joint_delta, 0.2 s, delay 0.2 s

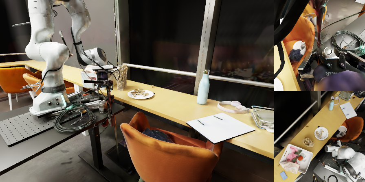R joints 27 3 -42 -162 -56 129 -20, 217 -203 117, -42 -59 -69, -81 58 0, 68. Camera -306 -961 466, 70 62 -34, 66 -75 -1

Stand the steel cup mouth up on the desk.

R504508507461395544543499
